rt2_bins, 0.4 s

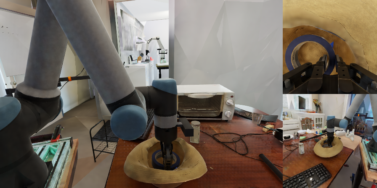R 440 4 72, -1 -7 -100, -29 -95 7, 19. Camera 269 -379 455, 23 93 -28, 97 -25 -5

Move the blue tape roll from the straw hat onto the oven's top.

0 128 128 145 128 128 128 254
